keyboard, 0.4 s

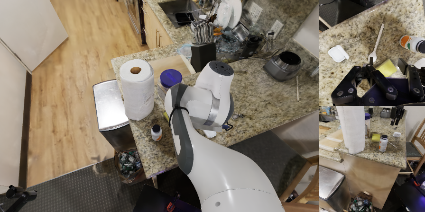R 117 658 322, -16 99 0, -98 -16 8, 60. Camera 804, 0 85 53, 100 0 0

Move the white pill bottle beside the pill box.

> a51 r2 s5 k1 e6 l5 x1
